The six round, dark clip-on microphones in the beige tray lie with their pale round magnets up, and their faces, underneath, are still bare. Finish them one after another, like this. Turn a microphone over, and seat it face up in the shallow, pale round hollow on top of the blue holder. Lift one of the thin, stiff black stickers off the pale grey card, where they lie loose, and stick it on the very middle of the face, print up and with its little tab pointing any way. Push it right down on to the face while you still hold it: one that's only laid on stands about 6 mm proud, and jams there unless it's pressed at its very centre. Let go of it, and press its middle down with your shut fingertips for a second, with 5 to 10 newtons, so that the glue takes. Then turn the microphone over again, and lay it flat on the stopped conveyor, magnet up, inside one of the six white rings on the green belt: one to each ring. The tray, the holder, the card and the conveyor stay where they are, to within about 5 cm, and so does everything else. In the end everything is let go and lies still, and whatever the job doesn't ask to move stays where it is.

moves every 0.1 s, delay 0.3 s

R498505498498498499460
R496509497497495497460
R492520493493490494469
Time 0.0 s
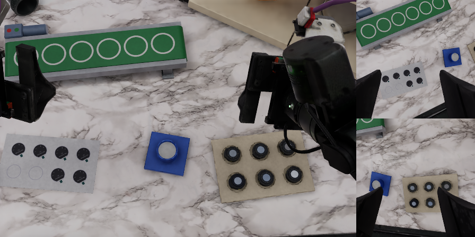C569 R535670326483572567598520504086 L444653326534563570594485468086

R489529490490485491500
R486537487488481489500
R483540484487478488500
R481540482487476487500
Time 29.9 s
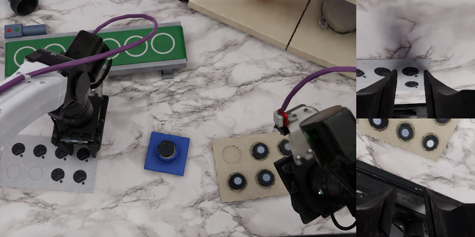C569 R552690291484595528587500549043 L455716317500600499600500491037

L500513500
L500513500
L500513499
L500513500
L500513500
L500513500
L500513500
L500513500
L500513500
L500513499
L500513499
L500513499
L500513499
L500510500499500500479
L500507499499500500479
L499506500499500500484
L499504499499500500493
L499500499499500500493
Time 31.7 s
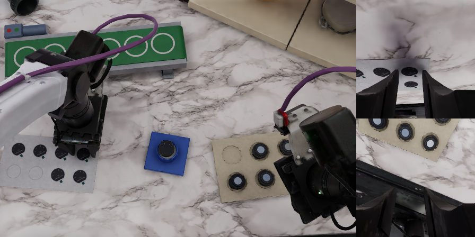C569 R552690291484595528587500549043 L455716317501600499600499491028

L499496499499501500493
L500488499499502501490
L502480500500504501490
L510463501500510500490
L519448502501515500490
L529446502502518499490
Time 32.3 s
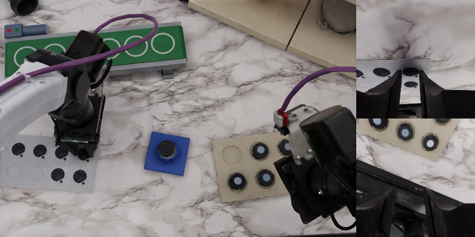C569 R552690291484595528587500549043 L455715317501600499600499491023

L534452498501518500490
L533461494500517500490
L534471493499516501490
L536482494498515502490
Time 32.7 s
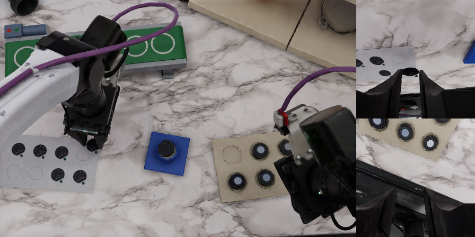C569 R552690291484595528587500549043 L463705319501600500598499479023

L538490495497515502490
L538495496497514502490
L534494497498513502490
L528493498499511501490
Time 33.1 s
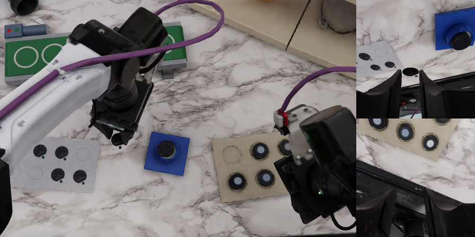C569 R552690291484595528587500549043 L476697319502600501593498464023

L521493499499510501490
L516494499499508501490
L513495500500507501490
L511496499500506501490
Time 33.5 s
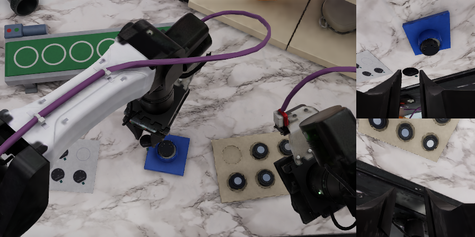C569 R552690291484595528587500549043 L488698318501600500589499454023

L509496499500506500490
L508495500500506500490
L507496501500505500490
L507498502500504500490
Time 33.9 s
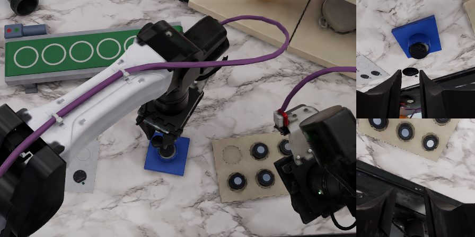C569 R552690291484595528587500549043 L492698318501600499586499450023

L506499501500503500490
L504498501
L503496502
L502494503
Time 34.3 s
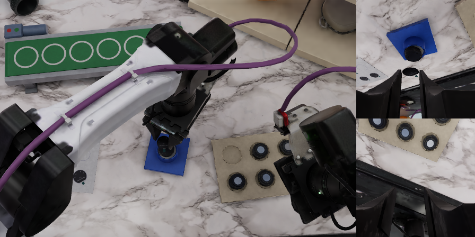C569 R552690291484595528587500549043 L495699318501600499585499448023

L502494502
L501494502
L501494502
L501495501
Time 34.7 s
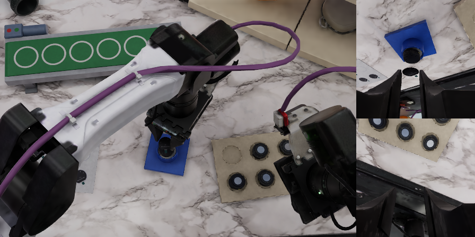C569 R552690291484595528587500549043 L495700318500600499585499447023

L500497500
hold
hold
hold
